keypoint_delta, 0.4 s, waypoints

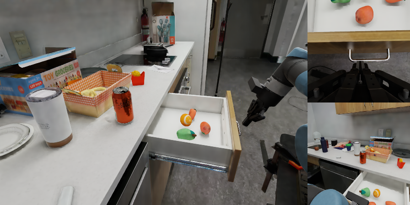R 360 417 590, -37 92 12, 31 0 95, 1. Camera 359, -2 47 88, 100 4 0

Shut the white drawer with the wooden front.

R484501507501500502497500493
